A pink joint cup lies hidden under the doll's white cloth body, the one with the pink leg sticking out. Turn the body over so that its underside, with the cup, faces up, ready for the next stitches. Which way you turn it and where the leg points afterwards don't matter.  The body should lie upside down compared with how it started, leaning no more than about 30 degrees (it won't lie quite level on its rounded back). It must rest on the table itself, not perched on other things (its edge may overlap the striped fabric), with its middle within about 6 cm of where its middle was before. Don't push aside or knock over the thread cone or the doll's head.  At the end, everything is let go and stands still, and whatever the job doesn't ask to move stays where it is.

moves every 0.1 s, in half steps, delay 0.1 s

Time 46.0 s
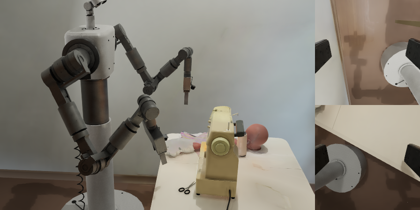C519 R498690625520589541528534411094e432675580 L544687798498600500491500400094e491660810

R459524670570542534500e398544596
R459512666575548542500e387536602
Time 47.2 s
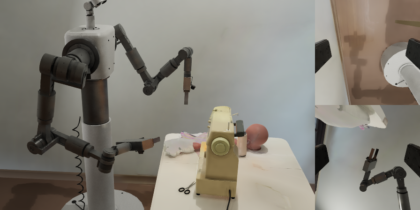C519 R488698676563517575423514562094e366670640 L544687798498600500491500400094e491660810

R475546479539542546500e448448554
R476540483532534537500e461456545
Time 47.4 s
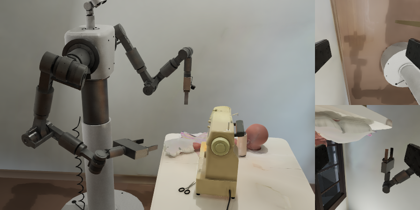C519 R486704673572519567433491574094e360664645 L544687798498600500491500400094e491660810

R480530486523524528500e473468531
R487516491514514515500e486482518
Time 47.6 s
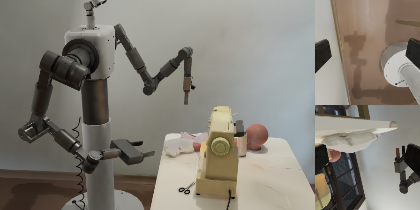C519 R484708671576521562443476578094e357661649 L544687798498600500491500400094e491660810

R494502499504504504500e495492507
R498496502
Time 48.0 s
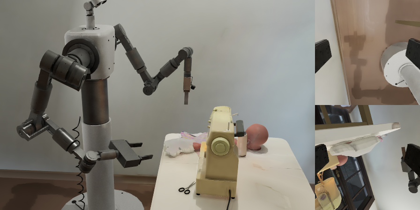C519 R483709671577521560445473579094e356660650 L544687798498600500491500400094e491660810

R500494502
R500496502
hold
L501502490e500500496
L505508459e502500482
L511516416502500500500e506498461
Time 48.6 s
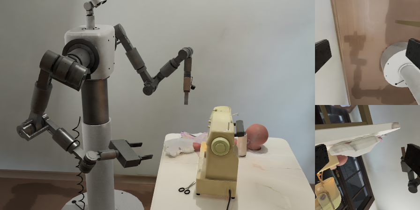C519 R483709671577521560445473579094e356660650 L545687795498600501491500400094e492659808

L512522374504502498500e508498443
L508524340504502496500e508494427
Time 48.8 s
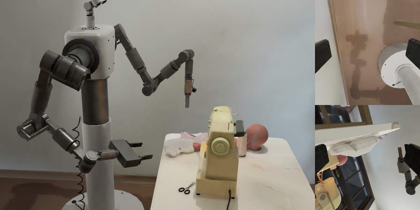C519 R483709671577521560445473579094e356660650 L546690782499600502491502400094e493659802

L497522315501502494500e506492415
L485518298501504490500e503488407
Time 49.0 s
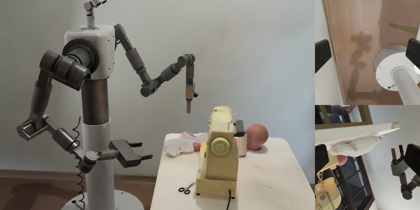C519 R483709671577521561445473579094e356660650 L546692763501600503491503400094e493658794

L474512288500504486500e501482401
L462506289500504484500e499478400
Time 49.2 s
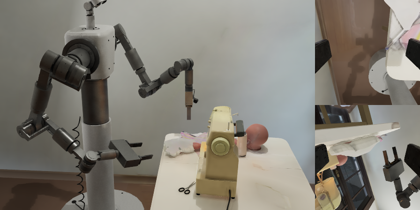C519 R483709671577521561445473579094e356660650 L543694740506600503491504400094e493656784

L451498300498504482500e495474404
L445494317496502480500e492472410
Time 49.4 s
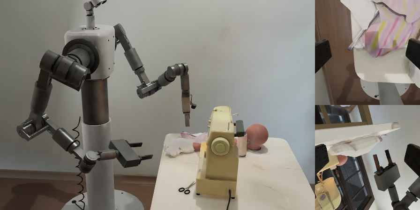C519 R483709671577521561445473579094e356660650 L538694719513599503490504401094e493654774

L445490339494502483500e489474421
L451488371494504485500e488476435
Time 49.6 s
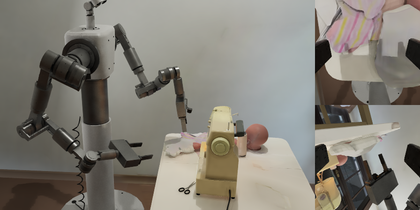C519 R483709671577521561445473579094e356660650 L533693702519598501490502400094e492651765

L461488406494502487500e491480453
L475492444495502493500e493488473
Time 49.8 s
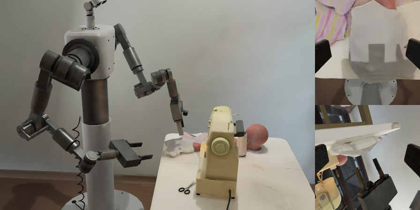C519 R483709671577521561445473579094e356660650 L528692691524597498490501401094e491649760

L492496479e497496488
hold
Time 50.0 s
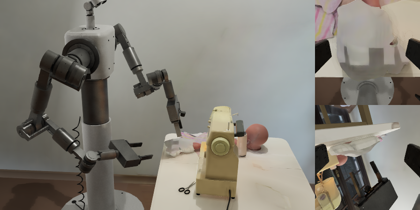C519 R483709671577521561445473579094e356660650 L527691689525597497489500401094e491648759

hold
hold
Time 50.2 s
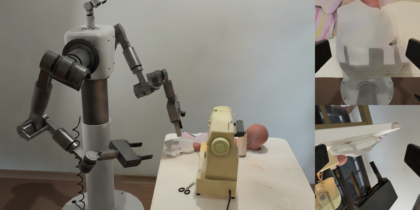C519 R483709671577521561445473579094e356660650 L527691689525597497489500401094e490649758

hold
L508534499e493512505
L520598502e478532517
L521612506e474538521
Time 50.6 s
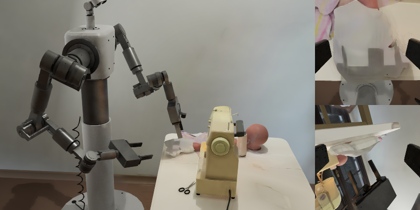C519 R483709671577521561445473579094e356660650 L529700688526597496489499401094e489651760

L509560507e485520510
L500514504
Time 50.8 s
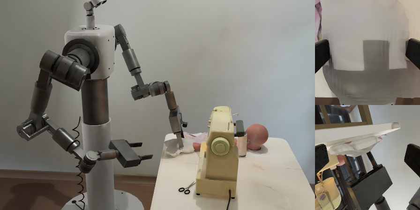C519 R483709671577521561445473579094e356660650 L530708689525597497489500401094e487654762

hold
hold
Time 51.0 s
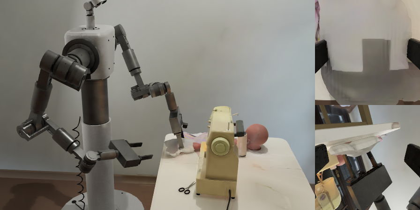C519 R483709671577521561445473579094e356660650 L531708689525597497489500401094e487654762

hold
hold
R500500500518506514476 L502500500500500500460
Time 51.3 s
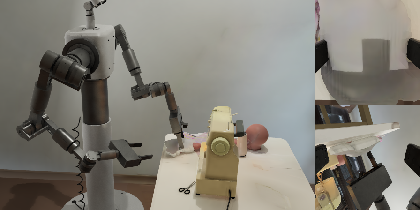C519 R483709671577521561445473579094e356660650 L531708689525597497489500401094e487654762

R500500500538510530476 L500500500500500500460
R500500500555514544491e488506479 L500500500500500500460
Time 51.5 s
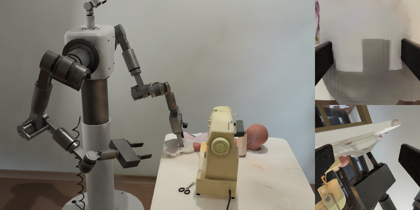C519 R483709671577521561452456576073e356660650 L531708689525597497489500401061e487654762

R500500500569518555500e482508470 L500500500500500500460e485506490
R498500500569520555500 L500500500500500500460e483506488
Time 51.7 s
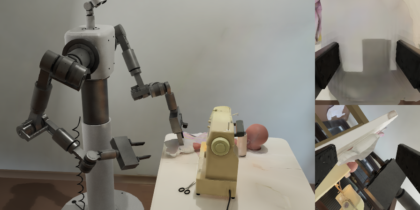C519 R483709671577521561464436568072e355660649 L531708689526597497489500401060e486654761

R500500500566518553500 L498500498500498500460
R500500500542512533500e489508473 L500498500500500500460
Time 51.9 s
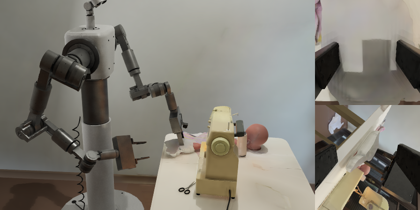C519 R483708671577521561490411544071e354660647 L531708689526597497489500401060e485655761

R500502498518506516500e479510458 L502496500
R500500500513502511500 L500496500
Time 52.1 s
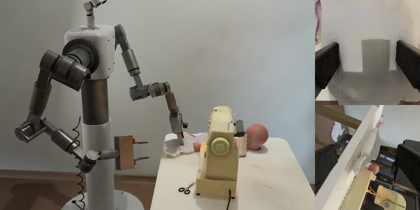C519 R483709671577522560496408538071e353661645 L531708689525597497489500401060e485655761

R500500500513504511500 L500494500
R500500500515504510500 L500494500
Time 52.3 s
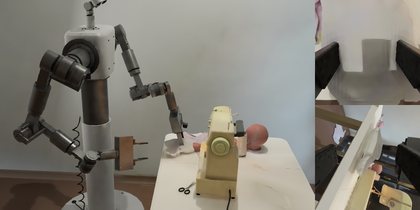C519 R483709671577522560500406533071e353661644 L531707689525597497489500401060e485655761

R500500500509502505500e491506475 Le489504491
Re489506473 Le489504491
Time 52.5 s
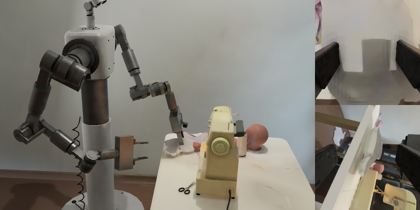C519 R483708671577521560503404529071e352661642 L531707689526597497489500401059e485655760

hold
hold
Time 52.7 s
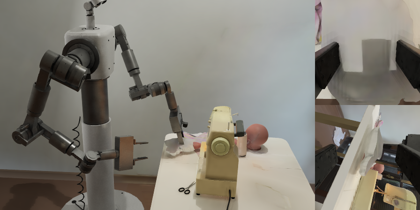C519 R483709671577521561502405530071e352662641 L531707689526597497489500401059e484655760

hold
L481502506502508500490e484516504
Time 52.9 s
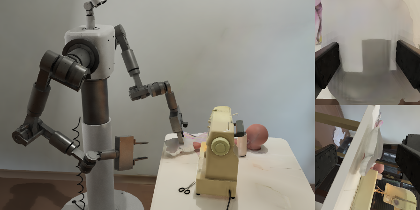C519 R483709671577521561502405530071e352662641 L531707689526597497489500401059e483656760

L438504521502526500490e454548521
L404506537500536500490e428570538
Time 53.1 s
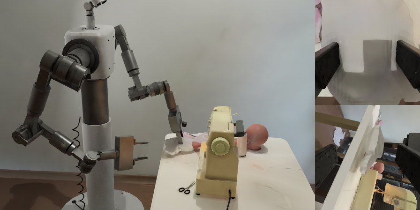C519 R483709671577521560502405530071e352662641 L526706691526596496480501402059e479660762

L417508534498528502490e435558534
L462506520500510502490e468526516
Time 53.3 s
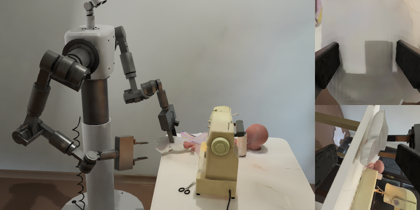C519 R483709671577521560502405530071e352662641 L515707695524597492469500405059e474665765

L493500505
hold
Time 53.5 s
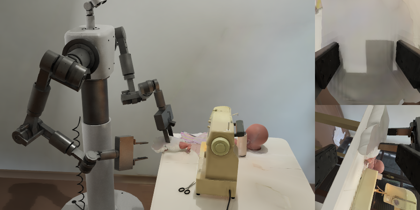C519 R483709671577521560502405530071e352662641 L515707695524597492468500405059e472667766

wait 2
R507504507504500502500e510504503
R527514523518500500500e538518512
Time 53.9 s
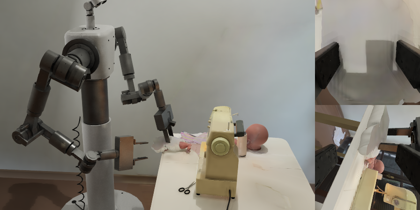C519 R484709671577521561503404529071e353663641 L515707695524597492468500405059e472667766

R549516541530502497500e567528521
R564510549538504494500e582530527
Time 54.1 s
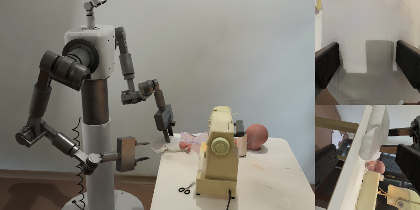C519 R488711675577514562503402518071e359665643 L515707695524597492468500405059e472667766

R560504547536504494500e579526523
R544498531524502497500e554516516
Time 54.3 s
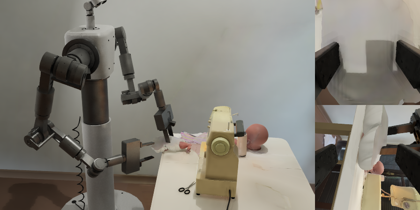C519 R494712681578503562501400505071e366668645 L515707695524597492468500405059e472667766

R519496512510500499500e523506507
R504498502
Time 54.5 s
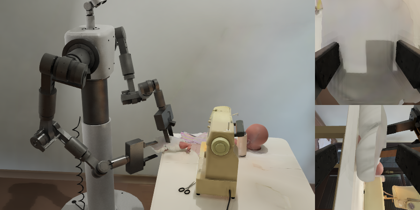C519 R497712682578500562500400501071e370669646 L515707695524597492468500405059e472667766

hold
hold
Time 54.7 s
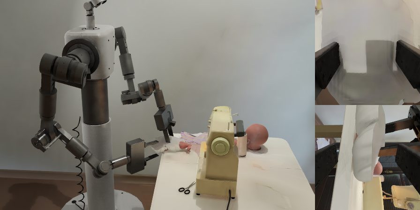C519 R497712682578500562500400500071e370669646 L515707695524597492468500405059e472667766

hold
R500500498498500500460 L500500500500500500536
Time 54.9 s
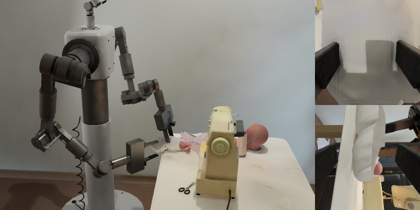C519 R497712682578500562500400500071e370669646 L515707695524597492468500405059e472667766

R500500500500500500460 L500502500500500500536
R500500500500500500460 L500500500500500500526
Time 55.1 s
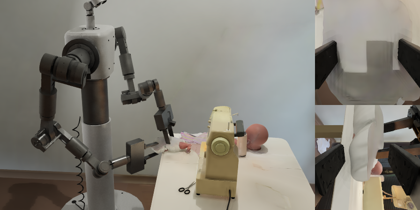C519 R497712682578500562500400500044e370669646 L515707695524597492468500405080e472667766

R500500500500500500464
R500500500500500500477
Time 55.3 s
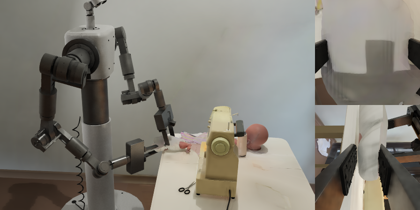C519 R497712682578501562500400500014e370669646 L515707695524597492468500405094e472667766

R500500500500500500487
R500500500500500500487
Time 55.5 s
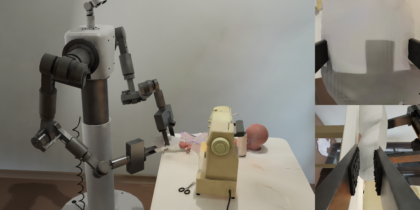C519 R497712682578501562500400500014e370669646 L515707695524597492468500405094e472667766

R500500500500500500487
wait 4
L509486507e513494505
L527444529500496500500e548478515
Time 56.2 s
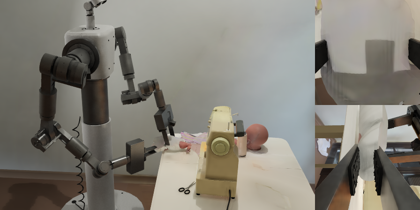C519 R497712682578501562500400500014e370669646 L515706695524597492468500405094e474665766

L549392555e589452524
L561348579502496498500e617426535
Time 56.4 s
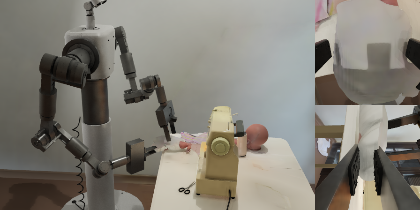C519 R497712682578501562500400500014e370669646 L520695701524597492470500405094e482661768

L560320600503498494500e629402539
L551310611507502487500e624388542
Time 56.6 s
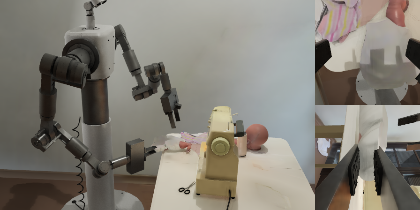C519 R497712682578501562500400500014e370669646 L526677711525597493471501404094e494652772

L541324612510504485500e605388540
L529358595510506485500e578402533
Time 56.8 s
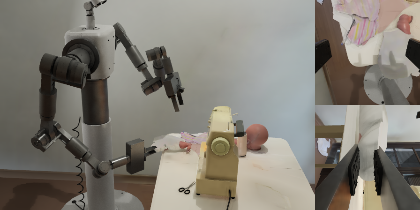C519 R497712682578501562500400500014e370669646 L530658723530595496470506405094e505641776

L517410560507504487500e547436523
L507466525503502494500e517474508
